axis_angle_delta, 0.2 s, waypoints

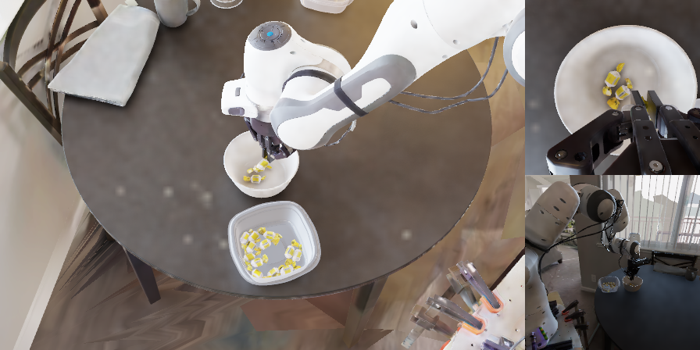R 633 109 106, 0 -2 -100, -100 3 0, 11. Camera 163 580 1082, 38 -37 -85, -69 -72 0

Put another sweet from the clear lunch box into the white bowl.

position: 0.9 0.1 -2.7; rotation: 0.56 0.26 0.79 1.9; gripper: 0.0
